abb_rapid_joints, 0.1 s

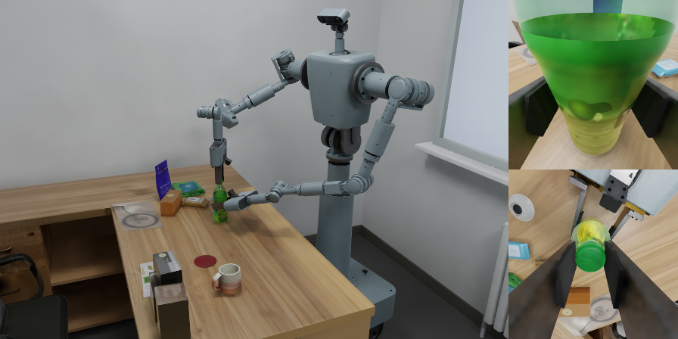R joints 158 -73 -139 -78 55 112 -96, 482 -203 204, -1 0 -100, 64 77 0, 29. L joints -107 -102 154 -58 -26 3 21, 484 -208 87, 42 -85 -33, -90 -44 0, 62. Base. Camera 1299 1478 934, -48 -81 -34, -86 51 0
T_ROB_R: MoveAbsJ [158.0,-73.5,-139.4,-77.7,55.1,111.7,-95.7], vmax, fine, tool0;
T_ROB_R: g_MoveTo 28.6;
T_ROB_L: MoveAbsJ [-107.2,-102.0,153.7,-58.0,-25.8,3.1,20.7], vmax, fine, tool0;
T_ROB_L: g_MoveTo 61.5;
Set_base [0.0,0.0,0.0];

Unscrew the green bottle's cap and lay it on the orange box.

T_ROB_R: MoveAbsJ [157.5,-74.1,-137.4,-77.9,53.2,113.7,-96.5], vmax, fine, tool0;
T_ROB_R: g_MoveTo 22.6;
T_ROB_L: MoveAbsJ [-107.2,-102.1,153.7,-58.0,-25.8,3.3,20.6], vmax, fine, tool0;
T_ROB_L: g_MoveTo 54.5;
Set_base [-0.1,0.0,0.0];
